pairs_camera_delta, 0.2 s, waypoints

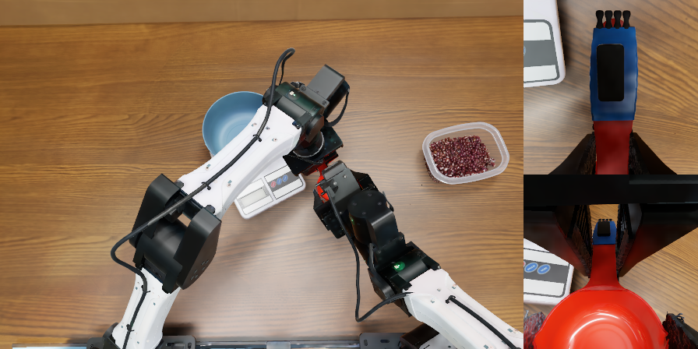R 136 20 828, -26 -55 79, 83 -55 -11, 64. L 111 -22 850, 32 32 89, 83 -55 -10, 17. Camera 904, -2 -34 -94

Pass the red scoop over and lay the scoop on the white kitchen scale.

R: position x=+0 y=+3 z=+2 rotation rx=-0.6 ry=-0.2 rz=-0.5 grip=-41 | L: position x=+1 y=-1 z=+0 rotation rx=+0.2 ry=+0.2 rz=-0.1 grip=-17
